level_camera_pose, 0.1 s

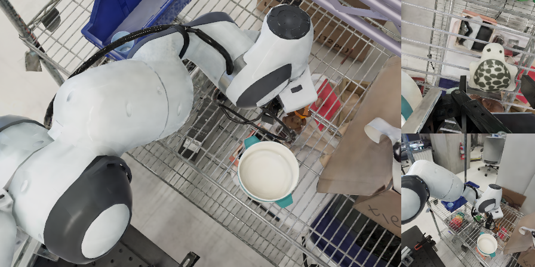R 167 1052 372, 9 100 -5, 38 1 92, 68. Camera 1075, 0 96 28, 100 0 0
R542763343509600495538501592068

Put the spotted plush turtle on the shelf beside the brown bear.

R541751343509599495538502593068
